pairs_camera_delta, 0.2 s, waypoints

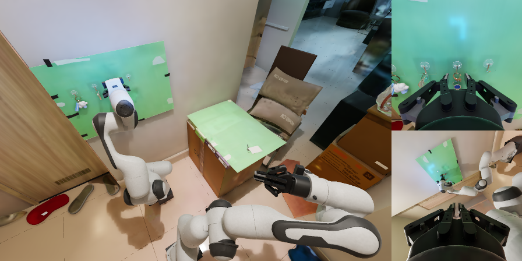R 242 172 603, -95 -19 26, -9 94 33, 11. L -452 -238 890, -50 -46 73, 86 -37 35, 43. Camera 1512, 0 -69 -72

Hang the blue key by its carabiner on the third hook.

R: position x=+0 y=+0 z=+0 rotation rx=+0.0 ry=-0.1 rz=+0.0 grip=+1 | L: position x=+7 y=+9 z=-6 rotation rx=+0.0 ry=+0.1 rz=+0.1 grip=-1
